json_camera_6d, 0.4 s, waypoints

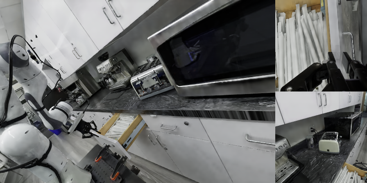R -276 301 951, 85 50 16, -43 83 -35, 18. Camera 371, -53 -79 -32
{"arm": {"position": [-0.276, 0.301, 0.951], "rotation": [0.307, -0.227, -0.924, -0.428, 0.835, -0.347], "gripper": 0.018}}

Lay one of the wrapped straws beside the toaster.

{"arm": {"position": [-0.246, 0.266, 0.935], "rotation": [0.483, -0.232, -0.845, -0.463, 0.751, -0.470], "gripper": 0.018}}
